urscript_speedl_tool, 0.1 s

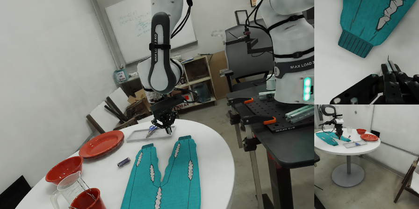R -65 382 761, 1 100 1, -96 1 -29, 1. Camera 439, -10 30 95, 95 30 0

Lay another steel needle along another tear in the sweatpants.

speedl(in_tool([0.076, -0.010, 0.002, 0.00, -0.01, 0.68]), a=5)
rq_move(255)
